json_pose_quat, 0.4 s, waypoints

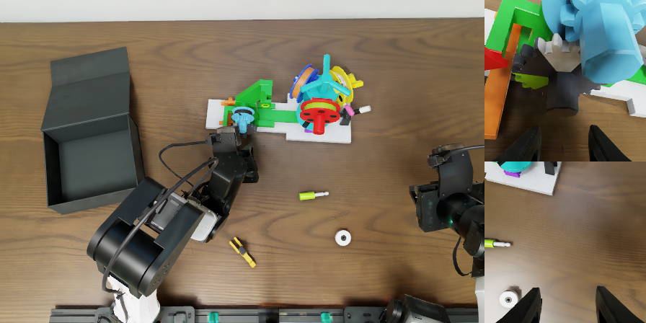R 233 -270 215, 57 11 -81, 19 -98 0, 36. L 379 50 45, 82 -27 -50, -8 -93 37, 31. Camera 42 40 915, 33 2 -94, 0 -100 -2
{"right": {"position": [0.233, -0.270, 0.215], "rotation": [0.030, -0.948, -0.092, -0.304], "gripper": 0.036}, "left": {"position": [0.379, 0.050, 0.045], "rotation": [0.184, 0.864, 0.051, 0.465], "gripper": 0.031}}

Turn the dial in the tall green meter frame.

{"right": {"position": [0.233, -0.270, 0.214], "rotation": [0.030, -0.948, -0.092, -0.305]}, "left": {"position": [0.392, 0.055, 0.058], "rotation": [0.011, 0.863, -0.037, 0.504]}}
